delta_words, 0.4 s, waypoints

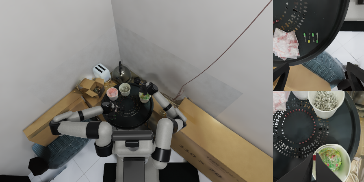R 7 1122 664, -50 85 19, 44 5 90, 4. L -218 1141 474, -1 100 0, 1 0 -100, 89. Camera 1305, -2 86 51, 100 2 0

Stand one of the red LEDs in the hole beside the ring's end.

R left 42 down 10 near 35 tipaway 14 cw 2 tipleft 24 close 2
